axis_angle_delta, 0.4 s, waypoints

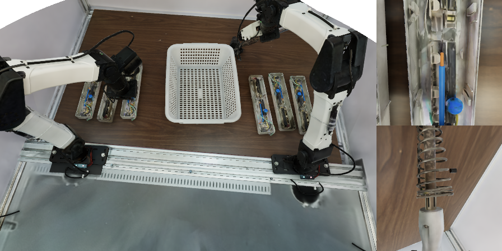R 502 -282 140, 55 -27 -79, 83 27 49, 37. L 225 248 53, 21 0 -98, 2 -100 0, 3. Camera -201 4 776, 40 1 -92, 5 -100 1

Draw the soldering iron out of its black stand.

right position: 0.8 -0.5 -2.4; rotation: 0.59 0.60 0.55 2.3; gripper: 3.7
left position: -0.5 0.3 -1.1; rotation: 0.22 0.71 0.66 1.0; gripper: 0.0
